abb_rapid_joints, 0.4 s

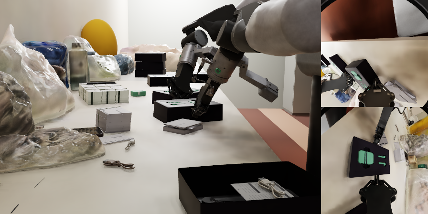R joints -51 60 27 -85 -13 -54 36, 260 -409 38, 39 59 -70, 81 14 57, 0. L joints -44 -2 96 -88 68 -2 -53, 233 -272 28, 23 -58 -78, 32 80 -50, 0. Camera 497 713 228, -17 -97 -18, -99 17 0
T_ROB_R: MoveAbsJ [-51.5,60.2,27.0,-84.7,-12.9,-54.1,36.3], vmax, fine, tool0;
T_ROB_R: g_MoveTo 0.0;
T_ROB_L: MoveAbsJ [-43.7,-2.0,96.2,-88.2,68.0,-2.3,-52.7], vmax, fine, tool0;
T_ROB_L: g_MoveTo 0.0;

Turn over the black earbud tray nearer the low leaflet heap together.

T_ROB_R: MoveAbsJ [-52.7,61.9,25.5,-84.9,-9.4,-54.8,35.6], vmax, fine, tool0;
T_ROB_L: MoveAbsJ [-43.2,-0.1,95.3,-89.3,69.5,-3.0,-49.0], vmax, fine, tool0;
